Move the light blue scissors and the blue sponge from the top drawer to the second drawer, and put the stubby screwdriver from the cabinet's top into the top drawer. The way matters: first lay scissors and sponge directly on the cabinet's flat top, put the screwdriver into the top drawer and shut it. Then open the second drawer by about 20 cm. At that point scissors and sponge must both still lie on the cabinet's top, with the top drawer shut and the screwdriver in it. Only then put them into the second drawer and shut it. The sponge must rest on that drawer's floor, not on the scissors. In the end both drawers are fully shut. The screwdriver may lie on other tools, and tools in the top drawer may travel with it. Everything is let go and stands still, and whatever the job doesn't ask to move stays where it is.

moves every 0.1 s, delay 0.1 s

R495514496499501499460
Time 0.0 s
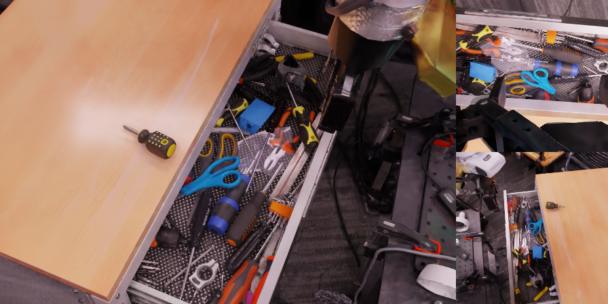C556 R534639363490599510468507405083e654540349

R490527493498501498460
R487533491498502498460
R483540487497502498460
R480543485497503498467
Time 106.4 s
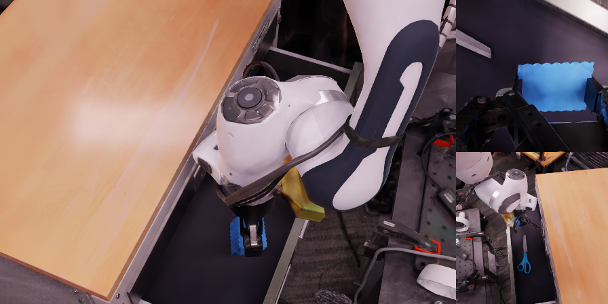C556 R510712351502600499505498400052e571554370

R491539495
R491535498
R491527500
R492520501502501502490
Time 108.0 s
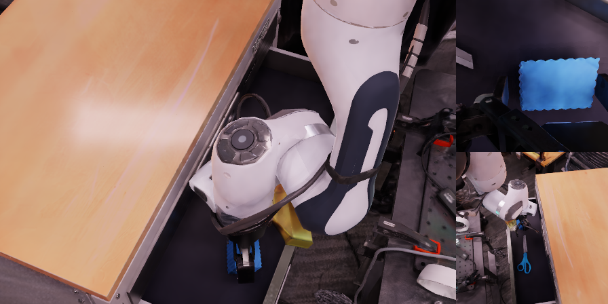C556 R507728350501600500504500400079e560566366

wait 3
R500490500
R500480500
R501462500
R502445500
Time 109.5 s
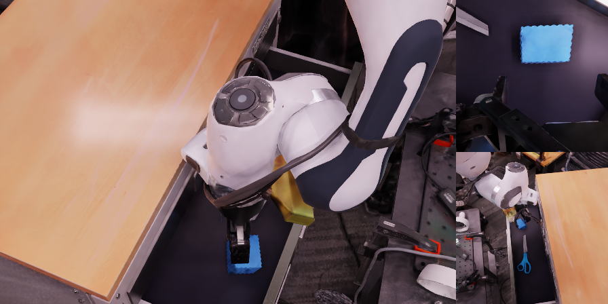C556 R505707350498600501503501400079e573552368

R509494501
R506494501
R503495501
R501497500
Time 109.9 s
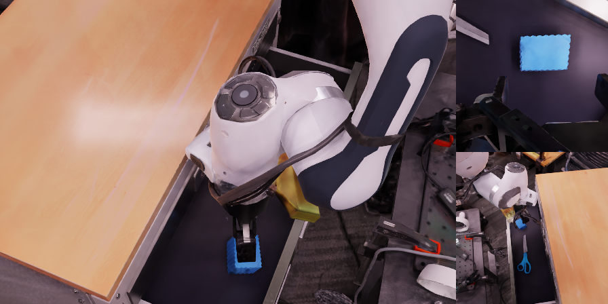C556 R507706350500600500504500400079e574551368

hold
hold
R499502500
R499502500
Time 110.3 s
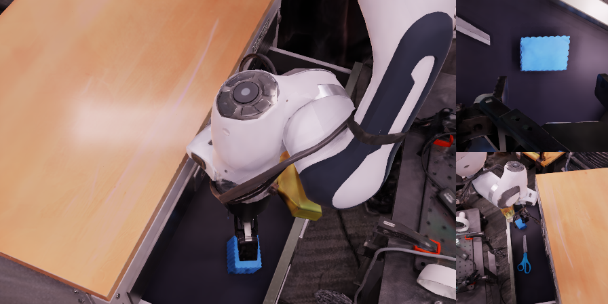C556 R507705350500600500504500400079e575550368

R499502500
R499502500
R499502500
R499502500
R499502500
R510501490503500499460
R521501479507500497460
R525500475509500497460
R530497470511500497460
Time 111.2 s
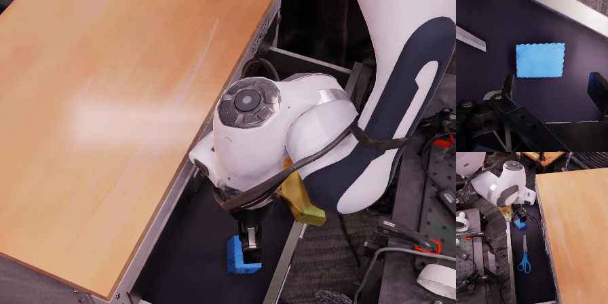C556 R510706347503600502505502400063e575550366

R531493471513500498460
R533491473514501498460
R525490482512501499460
R525493482512501499468
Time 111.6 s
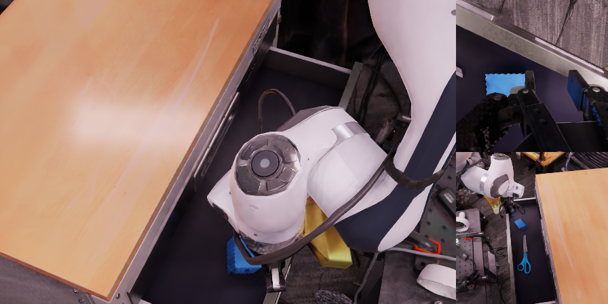C556 R521706334509599513506512401024e577549357

R526496482513500499477
R529499479514500499485
R519514484511500500494
R507528490508500502500
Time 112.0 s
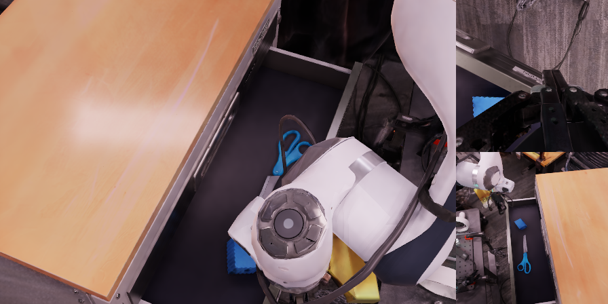C556 R530706327513597523507522403001e577549351

R498528499505501502500
R489534505504501502500
R481537505502501502500
R475530504501500503500
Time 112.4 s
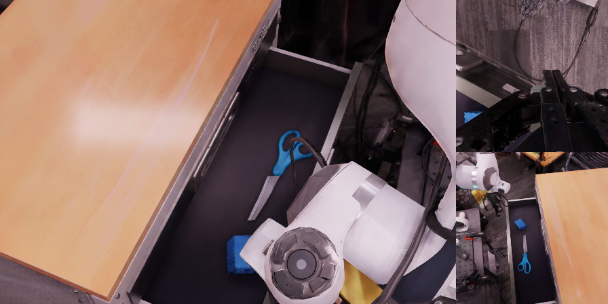C556 R531713328514595527506526404001e574553348

R473522503500500503500
R472514502500500503500
R472508503500499503500
R469505505504498505500
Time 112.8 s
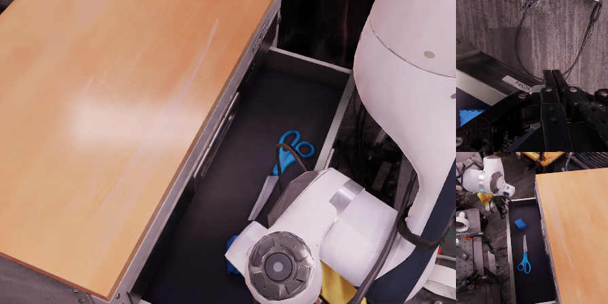C556 R526718329514595527505526404001e569557347

R467504509507498506500
R457504513514498510500
R448504517519499514500
R441504519520497518500
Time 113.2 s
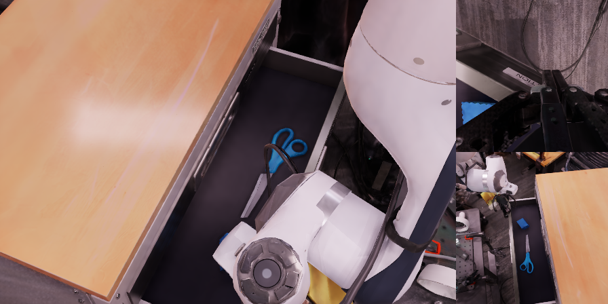C556 R520718332509593534505534406000e568559345

R436503520519494521500
R445503517514494518500
R444502517513494519500
R443501517513493520500
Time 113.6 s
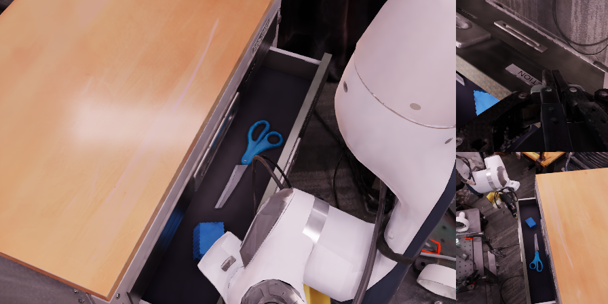C556 R508719337494587548503549413000e567563337

R451501514511494517500
R448501514511493517500
R447501514510493516500
R453500511508494514500
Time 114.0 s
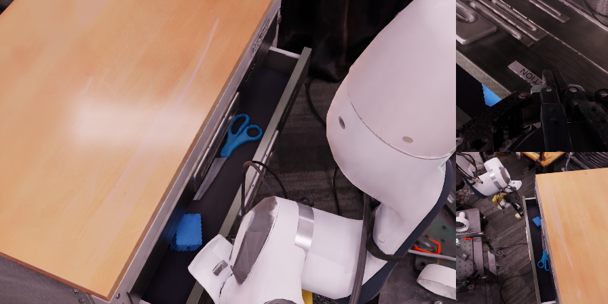C556 R497719342480580556500557418000e565567333

R454500511506496511500
R457500509504497508500
R460499508503497506500
R466499506502497505500
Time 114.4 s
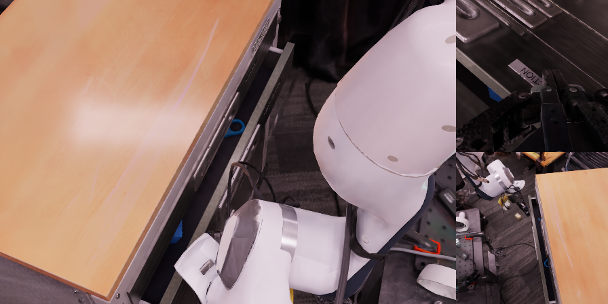C556 R489719346475577559497560420000e564570331

R468499505502497504500
R471499504502496503500
R472499504501496502500
R473499504501496502500
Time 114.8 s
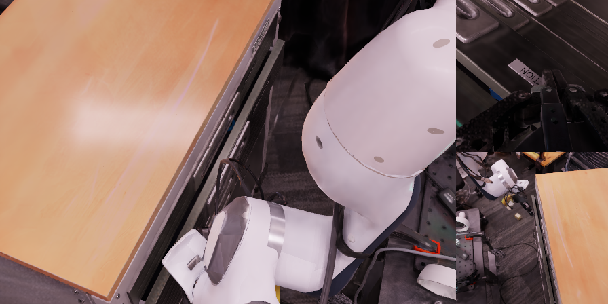C556 R485719347474576559496561421000e562572331

R474500503501496502500
R475500503501497502500
R476500503501497502500
R479500501501497502500
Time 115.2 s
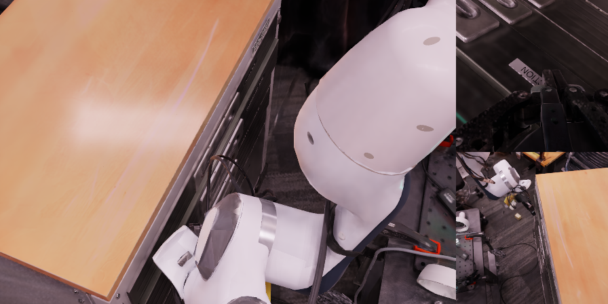C556 R482719348473576560497561421000e561573332

R482500500501497502500
R484500499501497502500
R486500499501497502500
R486500499501497502500
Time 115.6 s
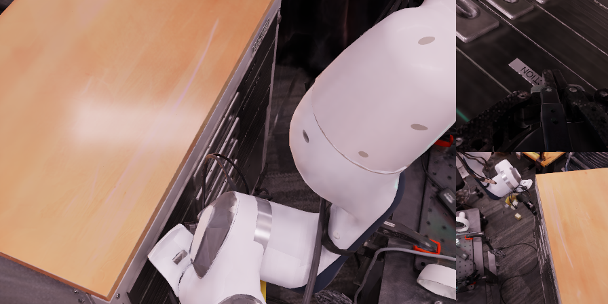C556 R480719349473576560496561421000e561574332

R486500499501497502500
R487500499501497502500
R489500499501497501500
R492500499
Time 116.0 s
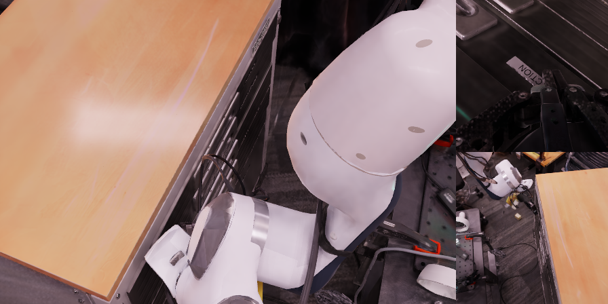C556 R479719349472575560497561421000e561574332

R493499500
R493499500
R493499500
R493499500
R493499500
R493499500
R493499500
R493499500
R493499500
R506497495
R520495489
R530478486500499501540
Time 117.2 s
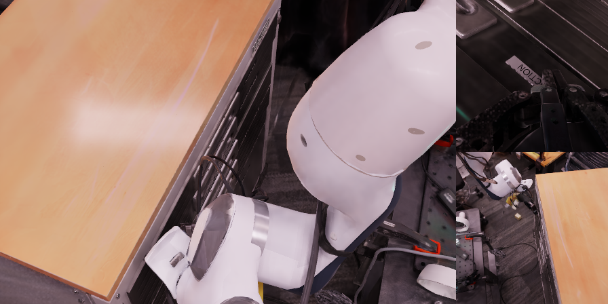C556 R479719348471575560499562422000e561574331

R540462484499501501540
R541449489499502501540
R538441494500503501540
R534454499499503500540
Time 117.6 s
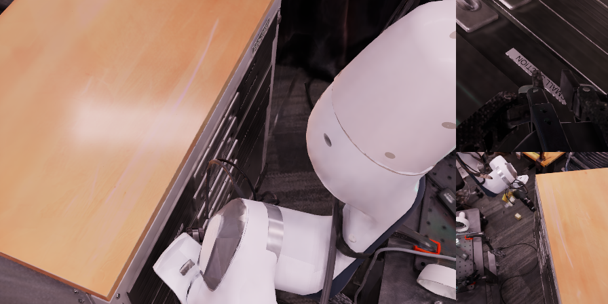C556 R482710343468574559499562422028e566568331

R531471502499503499540
R529487503499502498540
R527496503500502497540
R524499502500502497531
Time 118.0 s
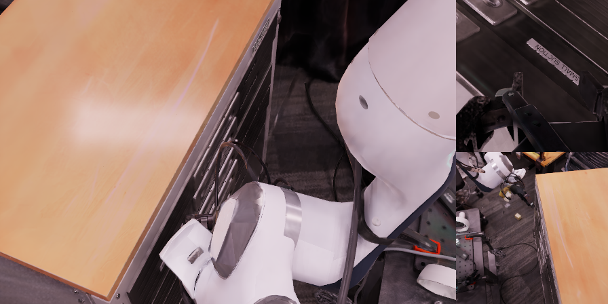C556 R484703344468574559497562421061e570561333

R522498501500502497523
R519497500500502498515
R514496500499502499506
R509496499
